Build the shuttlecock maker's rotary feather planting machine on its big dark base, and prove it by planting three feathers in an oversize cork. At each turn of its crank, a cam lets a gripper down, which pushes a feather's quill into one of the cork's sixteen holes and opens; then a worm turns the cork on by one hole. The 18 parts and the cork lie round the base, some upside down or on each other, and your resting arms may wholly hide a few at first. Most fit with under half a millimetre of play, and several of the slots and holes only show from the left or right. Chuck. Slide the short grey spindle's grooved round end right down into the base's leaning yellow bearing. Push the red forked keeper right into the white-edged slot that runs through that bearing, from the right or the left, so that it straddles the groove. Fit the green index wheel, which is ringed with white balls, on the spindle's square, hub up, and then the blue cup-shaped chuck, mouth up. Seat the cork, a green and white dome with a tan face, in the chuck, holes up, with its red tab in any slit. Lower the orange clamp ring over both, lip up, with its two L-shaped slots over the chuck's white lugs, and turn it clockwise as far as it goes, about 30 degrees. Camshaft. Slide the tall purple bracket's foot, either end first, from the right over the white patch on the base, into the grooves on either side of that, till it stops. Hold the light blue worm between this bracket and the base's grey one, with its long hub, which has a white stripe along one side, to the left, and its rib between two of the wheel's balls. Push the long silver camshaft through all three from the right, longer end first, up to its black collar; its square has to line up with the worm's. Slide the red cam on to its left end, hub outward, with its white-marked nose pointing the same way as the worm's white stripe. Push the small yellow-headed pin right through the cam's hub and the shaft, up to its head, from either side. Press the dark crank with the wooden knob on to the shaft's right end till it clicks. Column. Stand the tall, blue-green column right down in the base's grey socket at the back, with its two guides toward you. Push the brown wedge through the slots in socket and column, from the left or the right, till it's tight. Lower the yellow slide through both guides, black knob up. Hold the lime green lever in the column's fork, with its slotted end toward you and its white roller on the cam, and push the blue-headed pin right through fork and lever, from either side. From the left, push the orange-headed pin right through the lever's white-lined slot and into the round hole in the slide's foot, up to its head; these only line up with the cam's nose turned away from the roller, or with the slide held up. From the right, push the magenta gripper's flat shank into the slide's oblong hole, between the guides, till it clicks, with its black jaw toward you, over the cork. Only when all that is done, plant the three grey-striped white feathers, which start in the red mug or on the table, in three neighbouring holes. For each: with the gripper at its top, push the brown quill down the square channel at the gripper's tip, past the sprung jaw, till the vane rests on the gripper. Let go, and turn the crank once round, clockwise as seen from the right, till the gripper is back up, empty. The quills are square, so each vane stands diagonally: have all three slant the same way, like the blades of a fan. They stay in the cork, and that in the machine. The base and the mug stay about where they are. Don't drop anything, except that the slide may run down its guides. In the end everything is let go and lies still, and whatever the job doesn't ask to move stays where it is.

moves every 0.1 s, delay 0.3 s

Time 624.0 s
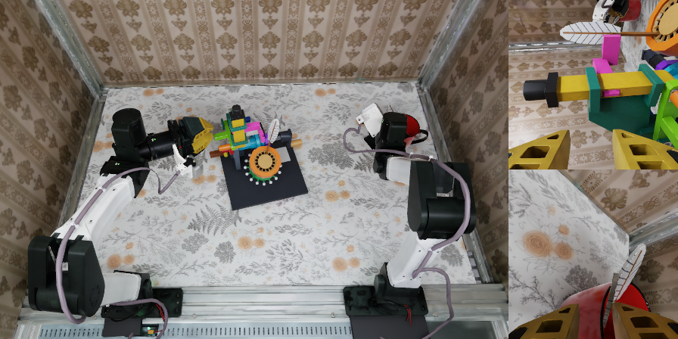C560 R591715414525546585571432517021 L471670374590515541486599494026

R502498500
hold
hold
hold
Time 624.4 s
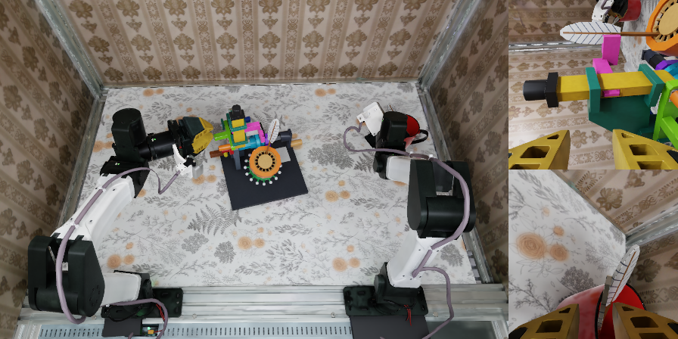C560 R592715415526545585571431514021 L471670374590515541486599494026

hold
R499501500500499500479
R499500500500499500479
R499501500500499500494
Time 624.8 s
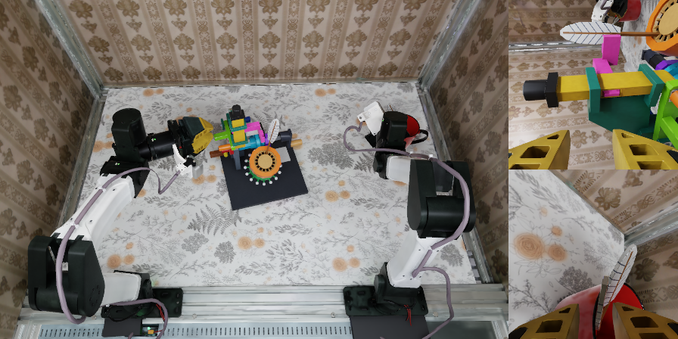C560 R592714415527545585572431514021 L471670374590515541486599494026

R499502499
R499502499
R499502499
R499502499
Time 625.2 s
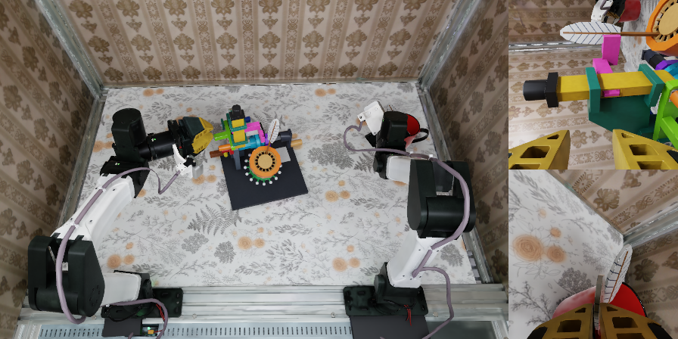C560 R592714415527544586572432513003 L471670374590515541486599494026

R499502499
R500502499
R500502499
R500502499
R500502499
R500502499
R500502499
R500502499
R500502499
R500502499
R500502499
R500502499
R500502499
R500502499
R500502499
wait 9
R499500497
R497499495
R497498493
R496497490
R496497490
R496496489
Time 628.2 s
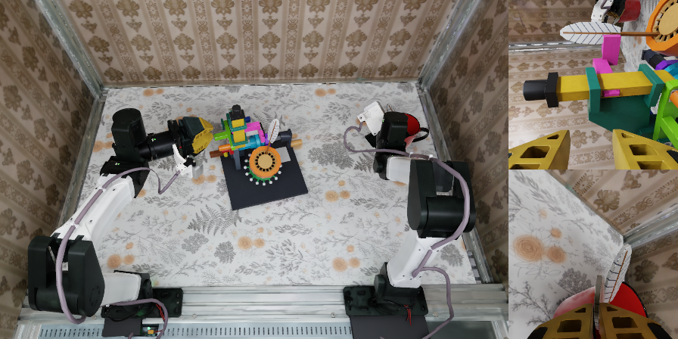C560 R592714415526544586572431513002 L471670374590515541486599494026

R496495490
R497495491498501500521
R498495492498501500521
R498494494498501501515
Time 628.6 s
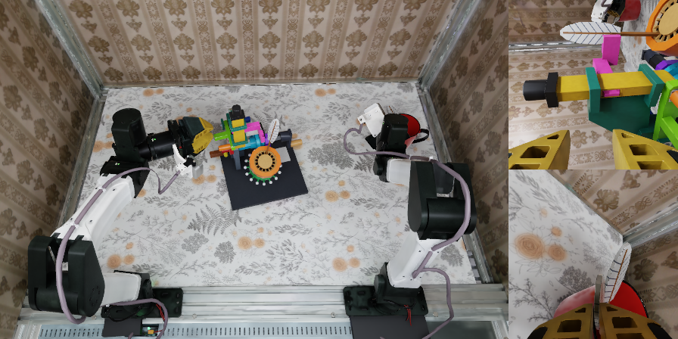C560 R592714414526543586571431513002 L471670374590515541486599494026

R498489497
R498485499
R498483500503501500500
R498483501504501500500
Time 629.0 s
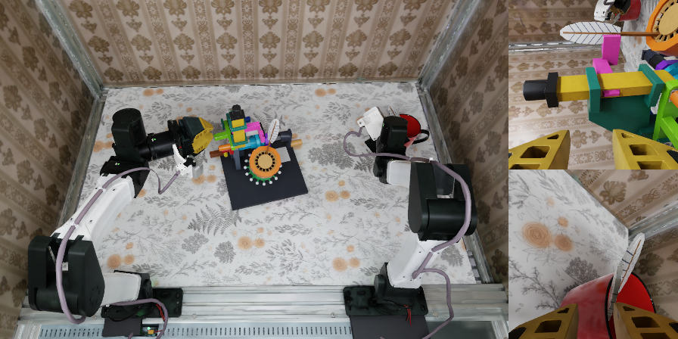C560 R592717412526547584571432516022 L471670374590515541486599494026

R498487501503501500500
R498494502
R499498501
R500498502
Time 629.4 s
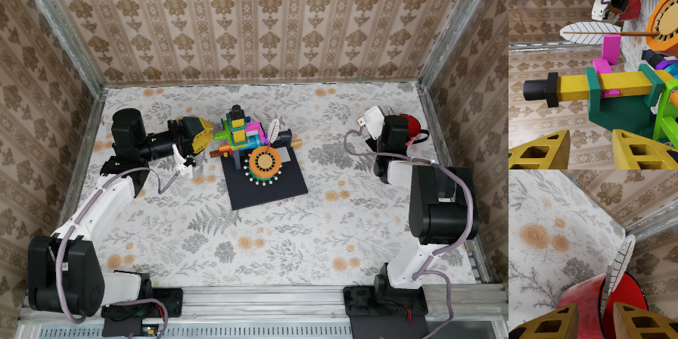C560 R592714411527546585571431514022 L471670374590515541486599494026

R500498502
R500498502
R499497502
R499497502
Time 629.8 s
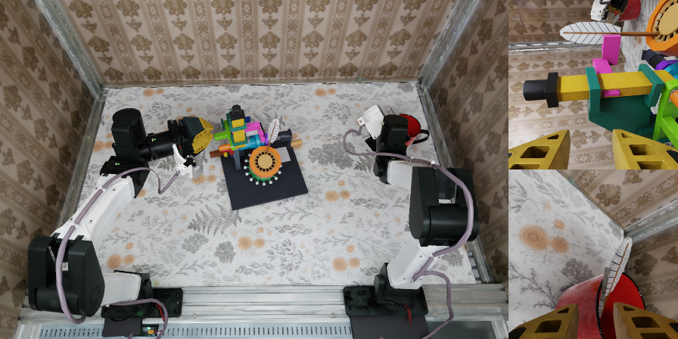C560 R592713411527546585571431514022 L471670374590515541486599494026

R500497502
R500497502
R500498502
hold
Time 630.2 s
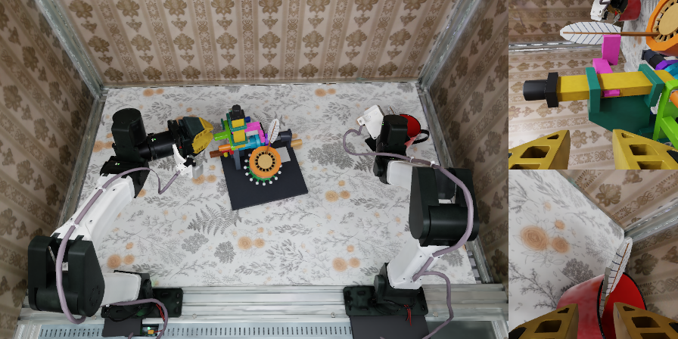C560 R591713411527546585571431514022 L471670374590515541486599494026

hold
hold
hold
R505500500501504500500
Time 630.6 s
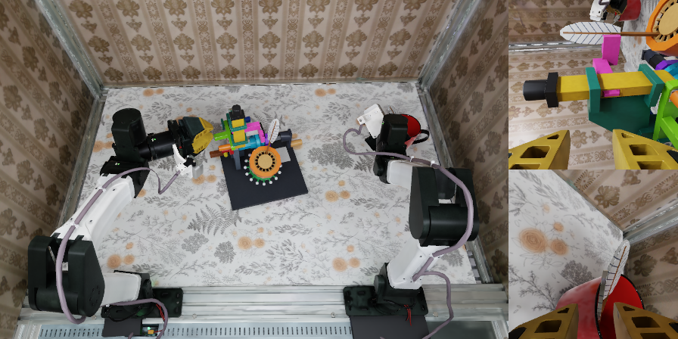C560 R591713411527545585572431514022 L471670374590515541486599494026

R510499500501508500500
R513499501501512500500
R515500501501514500500
R519503499501519500500
R524508496499524501500
R518512496498524501500
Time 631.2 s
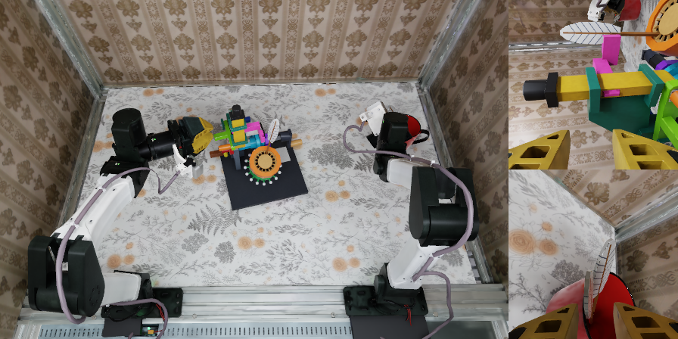C560 R594710412533543584572431506022 L471670374590515541486599494026

R511514497498523501500
R502516498497515500500
R499519500496508500500
R498520500495503499500
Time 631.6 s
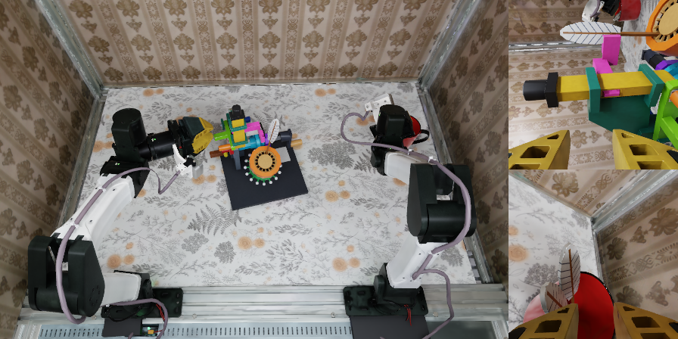C560 R598706414549539578572432489022 L471670374590515541486599494026

R497520502495501499500
R494520504495499499500
R492519505495498499500
R492519505496498499500
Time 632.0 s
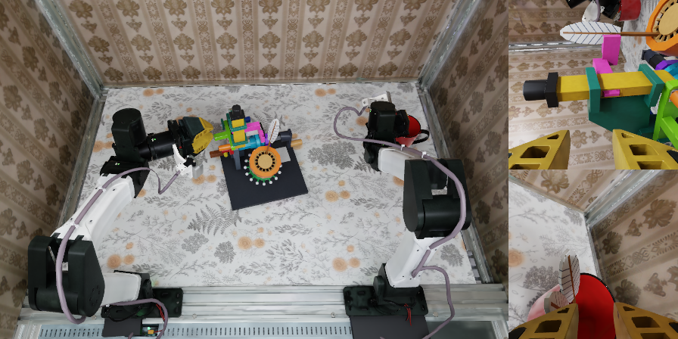C560 R597707415554538575572432483022 L471670374590515541486599494026

R492518505496498499500
R493518505496498499500
R496519505496498500500
R498519505496498500500
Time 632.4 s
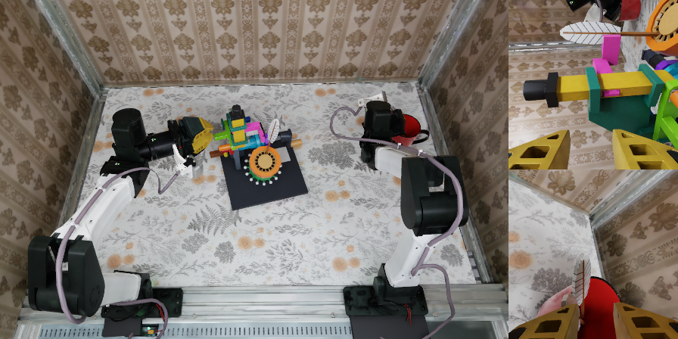C560 R595708416553539575572432484022 L471670374590515541486599494026

R500520506496499500500
R502521506496499500500
R502521504496499500500
R502521502495499500500
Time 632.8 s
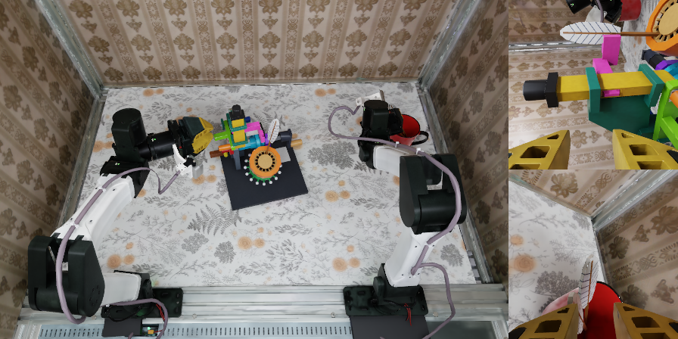C560 R594708417553539575572432484022 L471670374590515541486599494026

R501520501495498500500
R501520501495498500500
R501519500495498500500
R501520500495498500500
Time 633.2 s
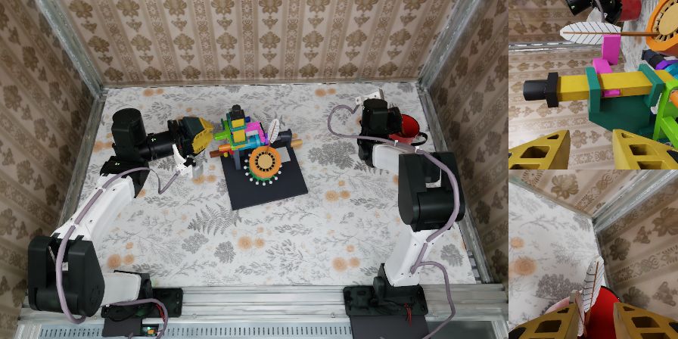C560 R594708419553538576572432484022 L471670374590515541486599494026

R500518500496498500500
R500513500497499499500
R500504499
hold
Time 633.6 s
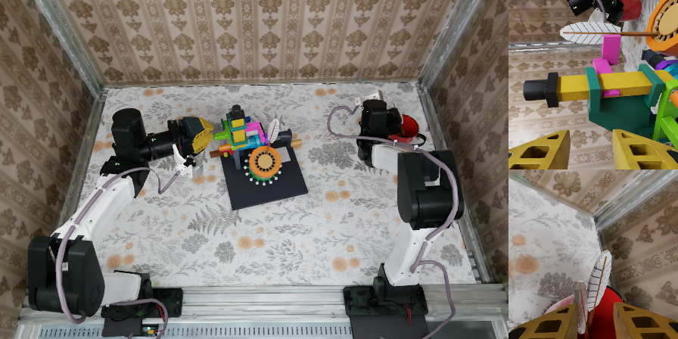C560 R594711419553540575572432486022 L471670374590515541486599494026

R501498499
R501498499
R501499499
R501499499
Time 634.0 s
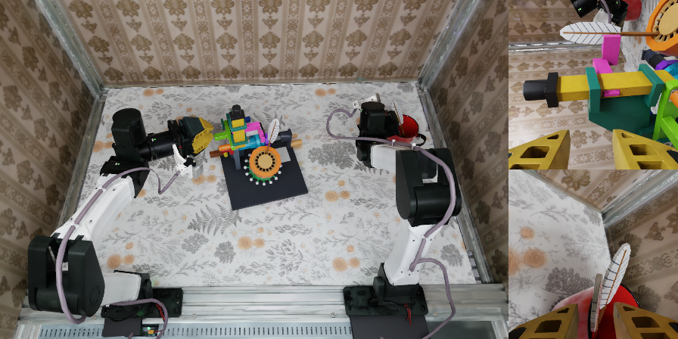C560 R593714419552542575572431489022 L471670374590515541486599494026

R501500498
R501501498
R501501498
hold
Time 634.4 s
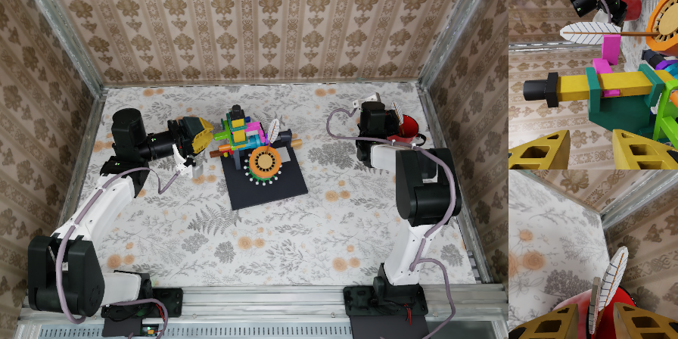C560 R593713419552541575572431488022 L471670374590515541486599494026

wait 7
R501501500
R501503501499501500500
R502503501498502500500
R503503502498503500500
R502504503498505500500
R501504504498506501500
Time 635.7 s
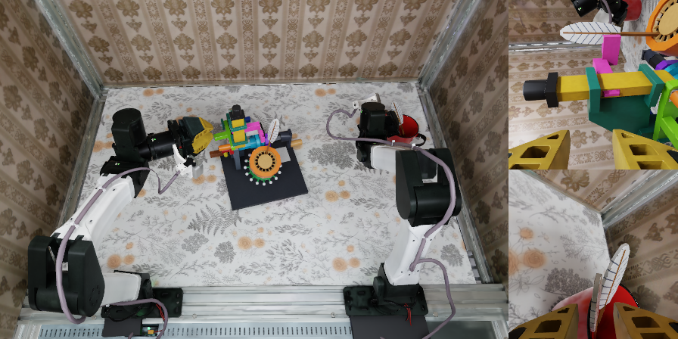C560 R593714419552541575572431488022 L471670374590515541486599494026

R501504505498507501500
R502504505498508502500
R501504505497509502500
R499504505497509502500
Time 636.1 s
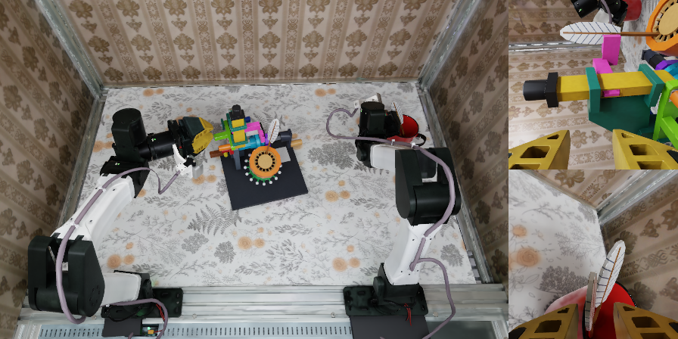C560 R595714419555541573570430486022 L471670374590515541486599494026

R498505505497509501500
R497506504497509501500
R497506503497509501500
R497505503497509501500
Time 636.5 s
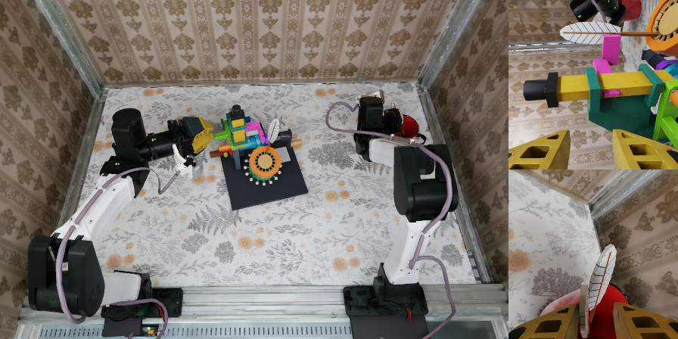C560 R597713420560541568570431480022 L471670374590515541486599494026

R497504503497508501500
R497504504497507501500
R496504504498505501500
R495504505498503501500
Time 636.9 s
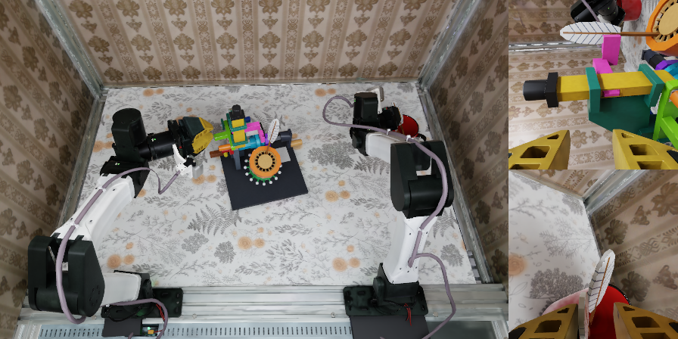C560 R597713421565542563568431475022 L471670374590515541486599494026

R495504504
R495504504
R495504503
R495505503
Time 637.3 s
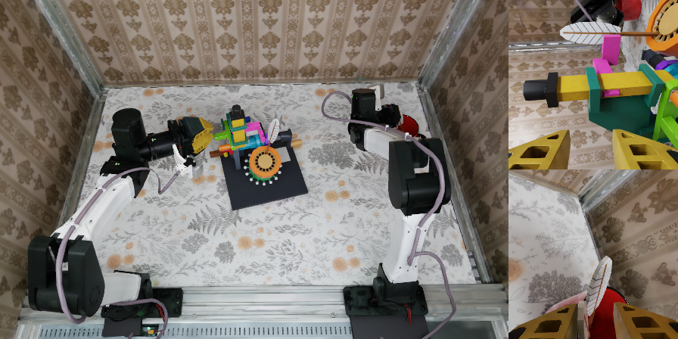C560 R597712423568542561567431472022 L471670374590515541486599494026

R495505503
R495504502
R497503500
hold
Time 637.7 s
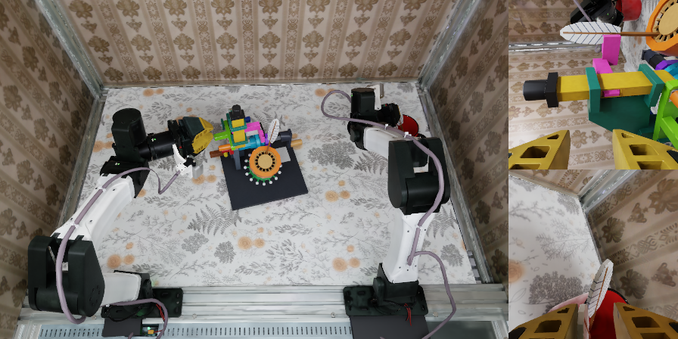C560 R597712423568542560567432472022 L471670374590515541486599494026

hold
hold
hold
hold
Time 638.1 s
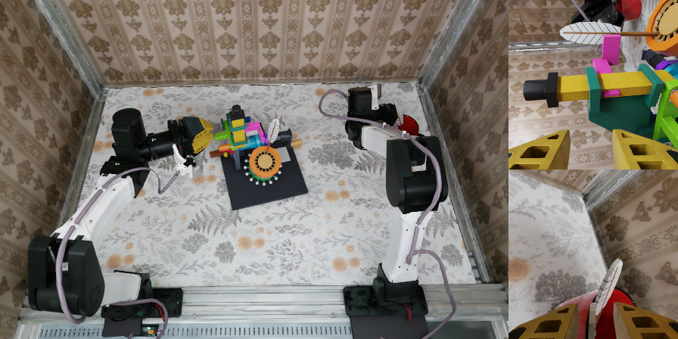C560 R596713423568543559568431473022 L471670374590515541486599494026

R500499500501500500478
R500499500501500500478
R500499500500500500492
hold
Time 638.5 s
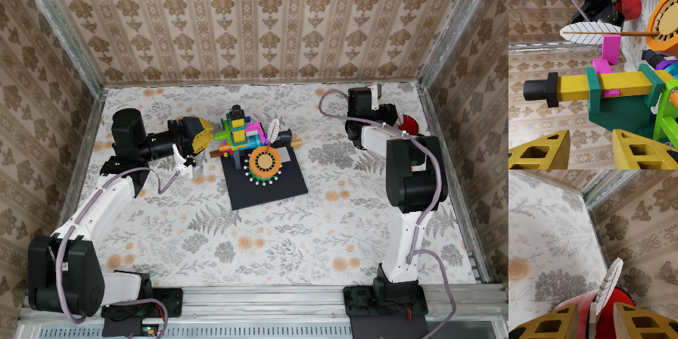C560 R596713423568543559567431473015 L471670374590515541486599494026

hold
hold
hold
hold
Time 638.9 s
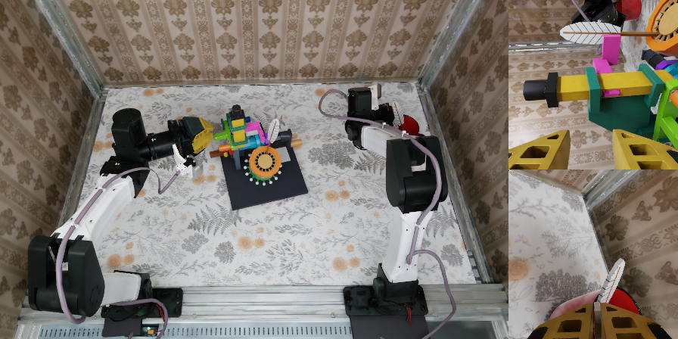C560 R596713423568543559568431473002 L471670374590515541486599494026

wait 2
R498492499
R495484497498501500498
R492477497
R489471497
R488464495498501500498
R488457493
R485444493499501500498
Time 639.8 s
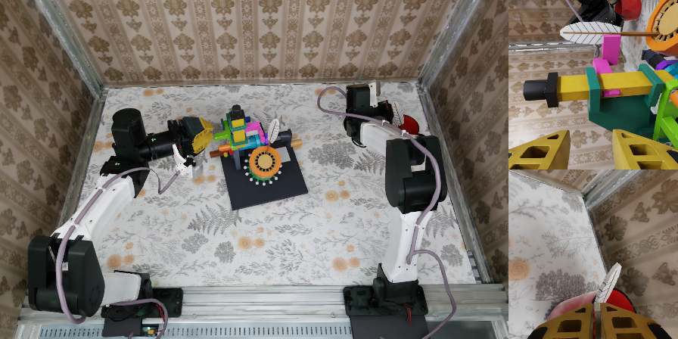C560 R594711424568545558567430474002 L471670374590515541486599494026

R483435491499501500498
R478428483498499500498
R475428474496497501498
R474434460493494502498
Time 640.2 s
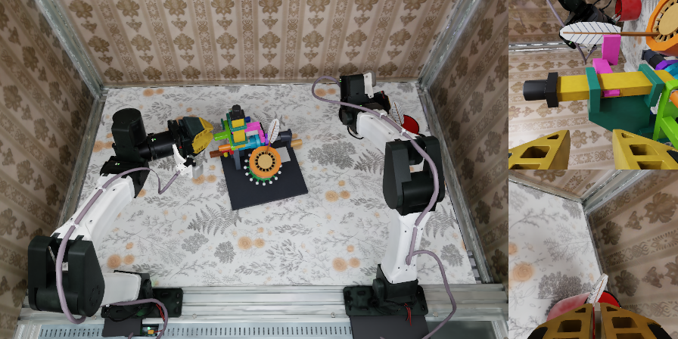C560 R589702425568546556567429477002 L471670374590515541486599494026

R474439453492493502498
R473446445490491504498
R471451443489489505498
R473461445489488507498
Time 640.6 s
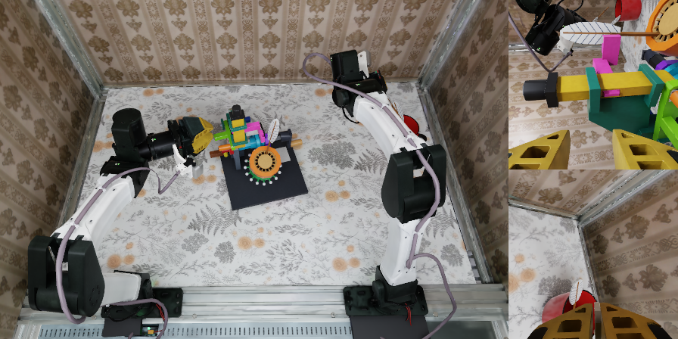C560 R580682421565547559568429481002 L471670374590515541486599494026

R475470448489487508498
R478477451489488509498
R485486464491491508498
R482487465492490509498
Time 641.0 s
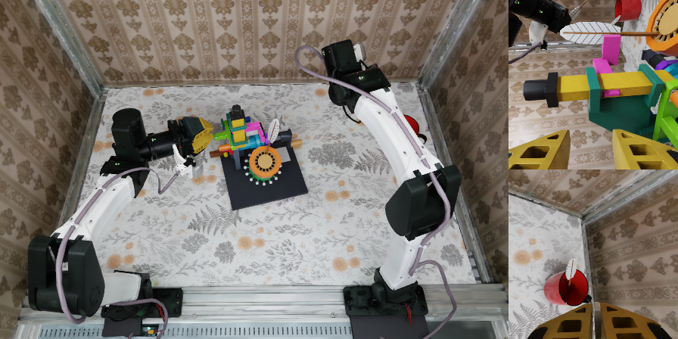C560 R570666408558553562571430493002 L471670374590515541486599494026

R480486462492489510498
R474481457493486512498
R481481464496489511498
R480481463496489512498
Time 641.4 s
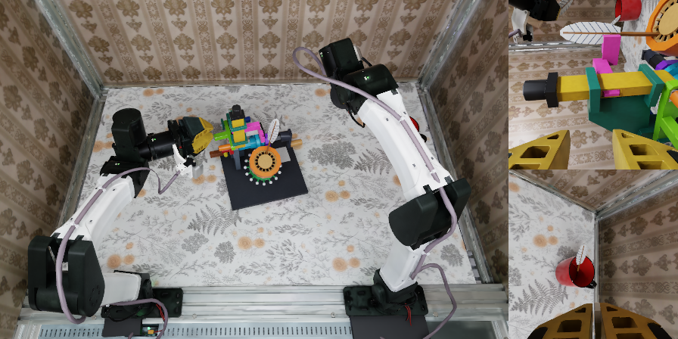C560 R564662399550561562575434505002 L471670374590515541486599494026

R478483462494488513498
R474486463494486513498
R470485460493484515498
R469485459493484517498
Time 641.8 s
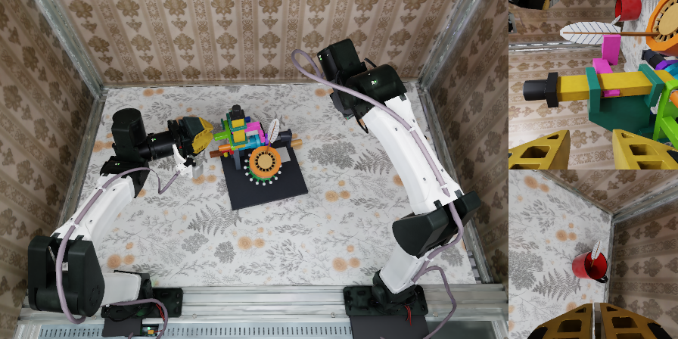C560 R558656391538567564578440516002 L471670374590515541486599494026

R473486464494486515498
R470488465493485516498
R466489465492483517498
R471491470493485515498
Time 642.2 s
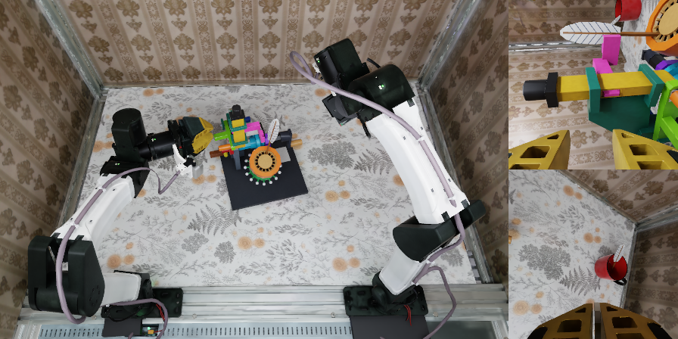C560 R548652383521573565581450530002 L471670374590515541486599494026

R467492472493484516498
R463492472493483517498
R467492476494485515498
R469492480495486514498
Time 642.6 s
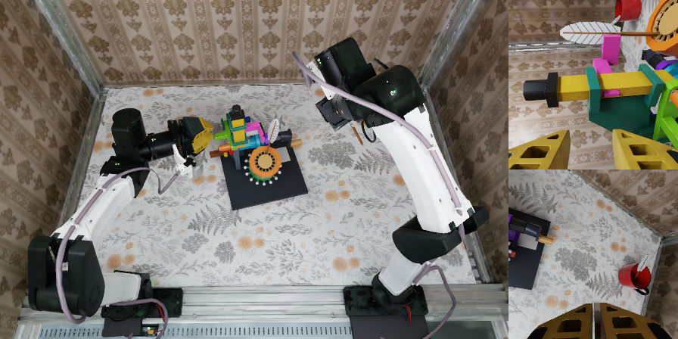C560 R539648376503577564582461542002 L471670374590515541486599494026

R471495485495487513498
R469495486495486513498
R466495487496486513498
R458491488496483515498
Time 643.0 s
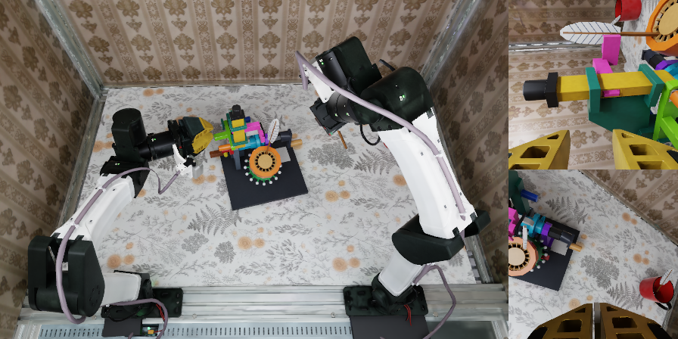C560 R531644371487577562580472552002 L471670374590515541486599494026

R451487488497480518498
R457487491498482516498
R455486493499481517498
R451480496502480519498
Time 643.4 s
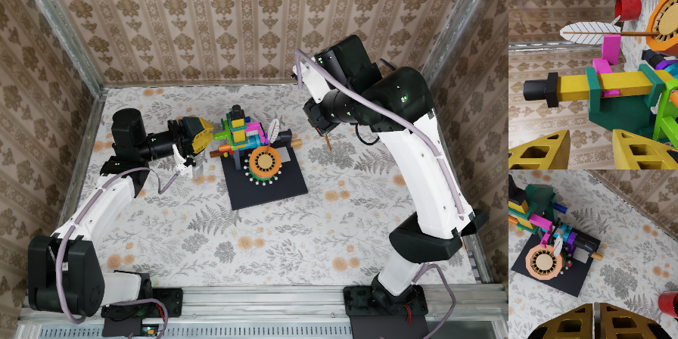C560 R523641368473576559577481561002 L471670374590515541486599494026

R455480498503481518498
R458480501504482516498
R461479504505483516498
R461479506506483516498
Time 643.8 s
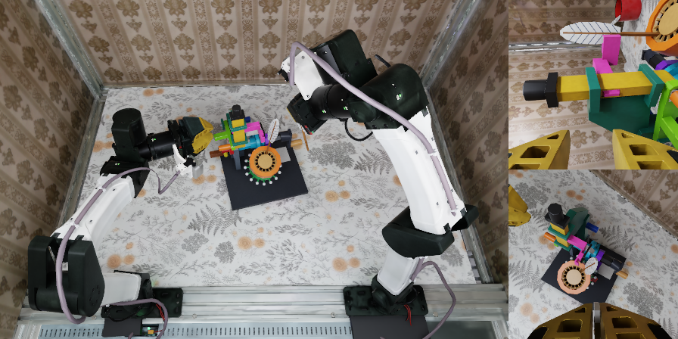C560 R513639367457573553571492570002 L471670374590515541486599494026

R462479507507483516498
R461480516510482518498
R459483525512481519498
R466487522510484515498
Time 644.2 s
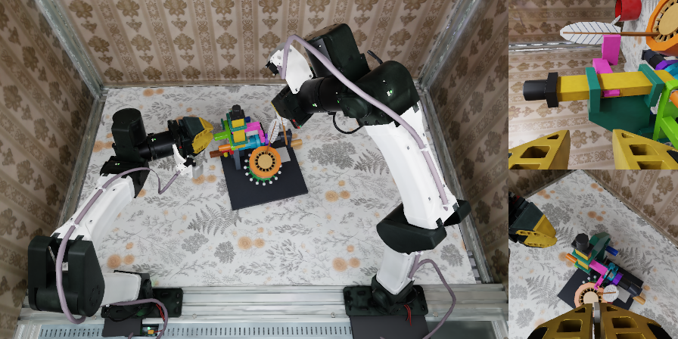C560 R505635368444566549564497577002 L471670374590515541486599494026

R481490517509488512498
R490495511507490509498
R496506509504492506498
R499498504505493506498
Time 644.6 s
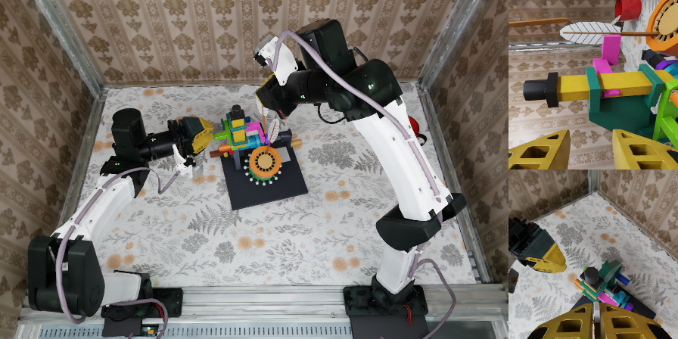C560 R496635375432557546556500583002 L471670374590515541486599494026

R500488497507493507498
R501482493508493508498
R503482491507494507498
R503484492506494506498
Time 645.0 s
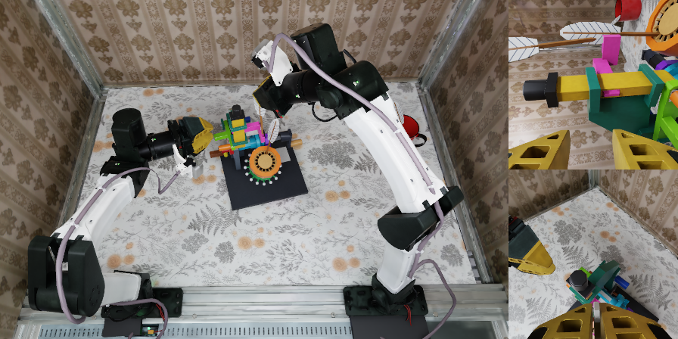C560 R495644380432559543555502583002 L471670374590515541486599494026

R501487493505494506498
R501491493504494505498
R502492493504494505498
R501488492505494506498
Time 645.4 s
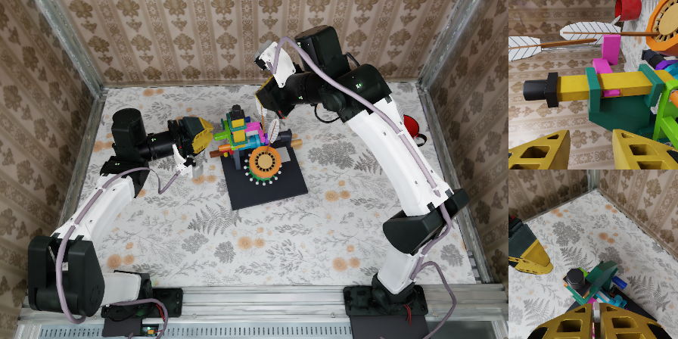C560 R496644380432558544555501583002 L471670374590515541486599494026

R500483492506494506498
R499480491506494507498
R498479491506494507498
R498480491506494506498
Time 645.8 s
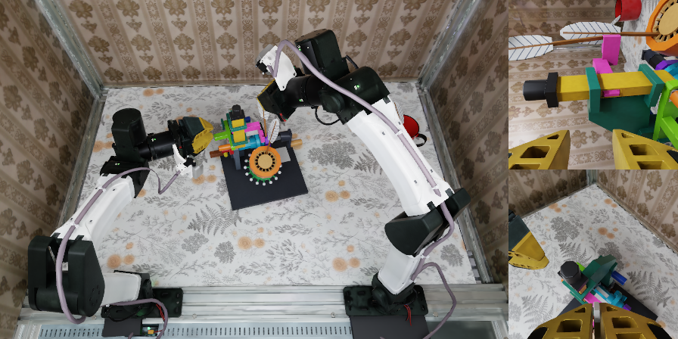C560 R497647381433560544556502583002 L471670374590515541486599494026

R499481491505494506498
R499484492505494505498
R499490494503496504498
R497497497501497502498
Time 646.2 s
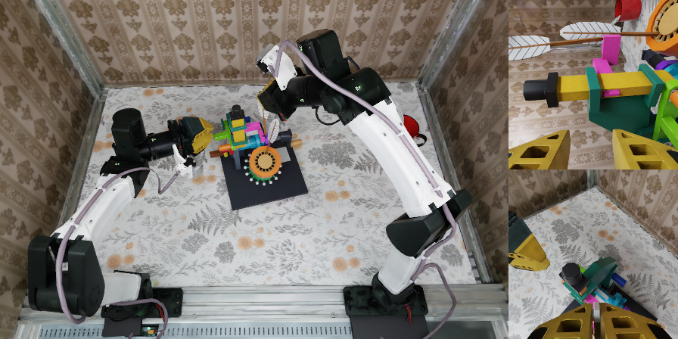C560 R497646380431558544555501584002 L471670374590515541486599494026

R497502500
R498503502
R499504502
R499504502
